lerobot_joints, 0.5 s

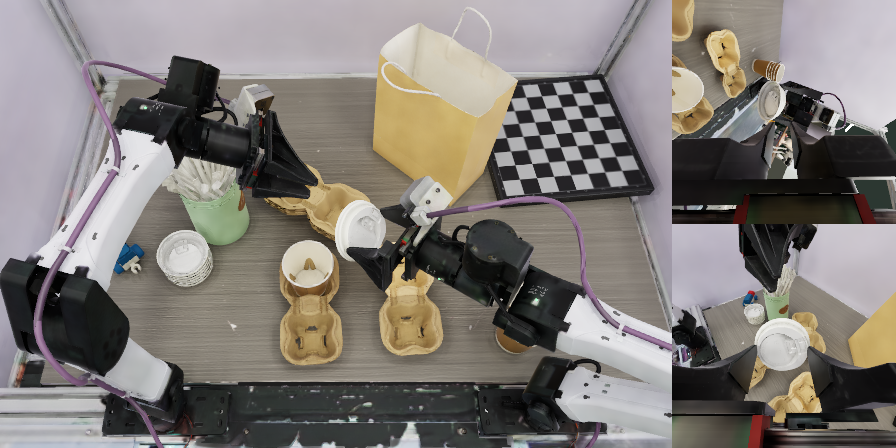R joints 54 51 36 10 1 0, 201 -23 259, 59 80 -10, 81 -59 0, 77. L joints -16 88 85 -56 60 -43, 255 70 305, 2 -91 -42, 14 -42 90, 26. Camera -176 23 951, 49 0 -87, 0 -100 -1
{"right_j1.pos": 54.4, "right_j2.pos": 51.4, "right_j3.pos": 35.7, "right_j4.pos": 9.6, "right_j5.pos": 1.2, "right_j6.pos": -0.2, "right_grip.pos": 88, "left_j1.pos": -15.6, "left_j2.pos": 87.6, "left_j3.pos": 85.5, "left_j4.pos": -55.9, "left_j5.pos": 59.8, "left_j6.pos": -42.9, "left_grip.pos": 30}

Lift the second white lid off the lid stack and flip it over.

{"right_j1.pos": 57.5, "right_j2.pos": 74.5, "right_j3.pos": 58.4, "right_j4.pos": -18.0, "right_j5.pos": 3.4, "right_j6.pos": 1.2, "right_grip.pos": 87, "left_j1.pos": -10.1, "left_j2.pos": 86.4, "left_j3.pos": 90.0, "left_j4.pos": -73.5, "left_j5.pos": 50.0, "left_j6.pos": -6.1, "left_grip.pos": 30}
